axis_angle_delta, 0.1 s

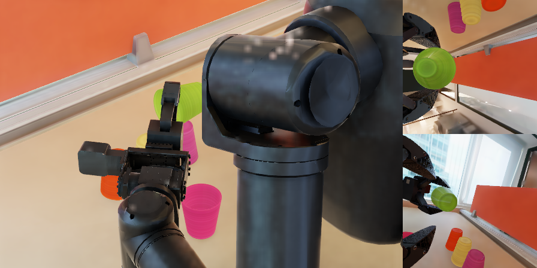R 387 -84 228, 60 80 -6, 16 -20 -97, 92. L 439 15 227, 70 -71 -2, -1 -4 100, 73. Camera -371 652 878, 62 -54 -57, -65 -76 0

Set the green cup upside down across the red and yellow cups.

right position: 0.1 0.7 0.0; rotation: 0.70 0.53 -0.49 5.1; gripper: 9.2
left position: 0.1 -0.2 0.1; rotation: -0.96 0.25 0.14 2.2; gripper: 3.2
